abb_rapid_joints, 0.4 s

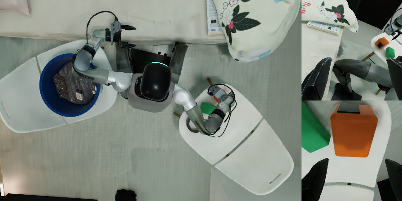R joints 66 -59 -47 -12 -8 6 51, -14 -423 545, -6 -23 -97, 85 -52 6, 78. L joints 93 102 76 -17 -99 -21 -65, 200 132 717, 20 -97 -16, -90 -25 36, 77. Camera 137 26 1908, -18 -3 -98, 22 -98 -1
T_ROB_R: MoveAbsJ [65.5,-58.8,-46.8,-12.2,-7.5,5.7,51.4], vmax, fine, tool0;
T_ROB_R: g_MoveTo 78.0;
T_ROB_L: MoveAbsJ [92.9,102.0,76.4,-16.7,-99.3,-20.8,-65.0], vmax, fine, tool0;
T_ROB_L: g_MoveTo 76.6;

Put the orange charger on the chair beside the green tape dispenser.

Stop;
